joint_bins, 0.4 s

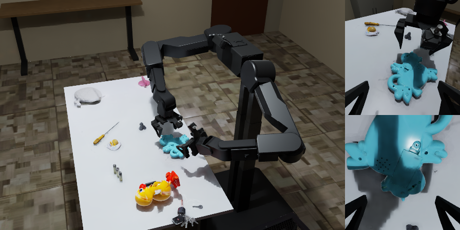R joints -82 8 107 -86 -73 28 69, 377 49 67, 0 1 -100, 94 35 0, 99. L joints 9 -64 -30 105 64 -35 -15, 346 216 120, 40 -84 -35, -86 -48 16, 99. Camera 857 1492 1202, -27 -78 -56, -94 33 0

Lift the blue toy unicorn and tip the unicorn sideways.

131 128 130 131 131 128 124 255 128 128 128 128 127 128 128 255
